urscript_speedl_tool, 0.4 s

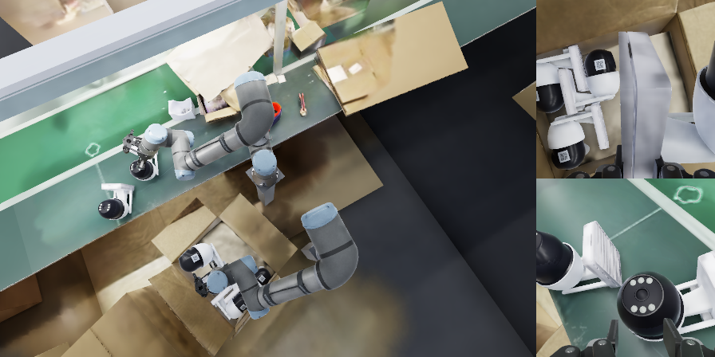R -615 1169 403, -58 81 -11, 5 17 98, 43. L -238 1304 -114, -17 99 2, -50 -10 86, 25. Camera 1419, 0 96 26, 100 0 0

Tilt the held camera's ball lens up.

speedl(in_tool([0.000, 0.000, 0.000, 0.00, 0.00, 0.00]), a=5) # right
rq_move(133) # right
speedl(in_tool([0.150, 0.290, 0.071, -0.09, 0.52, 0.58]), a=5) # left
rq_move(255) # left
